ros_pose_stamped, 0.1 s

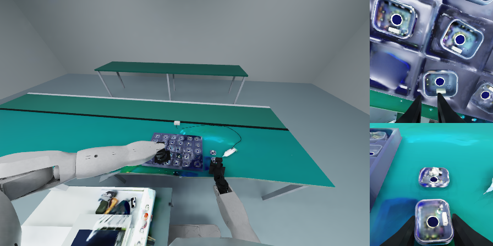R 512 -165 24, 91 -7 -40, -8 -100 0, 39. L 504 205 65, 18 2 -98, 20 -98 1, 17. Base. Camera 158 59 778, 72 0 -70, 0 -100 0
right_pose: {position: {x: 0.5122, y: -0.1650, z: 0.0243}, orientation: {x: 0.837, y: -0.034, z: 0.545, w: 0.022}}
right_gripper: {position: 0.0388}
left_pose: {position: {x: 0.5040, y: 0.2055, z: 0.0653}, orientation: {x: -0.991, y: -0.101, z: -0.089, w: 0.003}}
left_gripper: {position: 0.0173}
base: {forward: 0.0000, left: 0.0000, turn_left: 0.000}

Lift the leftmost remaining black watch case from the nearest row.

right_pose: {position: {x: 0.5111, y: -0.1663, z: 0.0164}, orientation: {x: 0.837, y: -0.038, z: 0.546, w: 0.025}}
right_gripper: {position: 0.0323}
left_pose: {position: {x: 0.5044, y: 0.2090, z: 0.0609}, orientation: {x: -0.991, y: -0.104, z: -0.088, w: 0.005}}
left_gripper: {position: 0.0179}
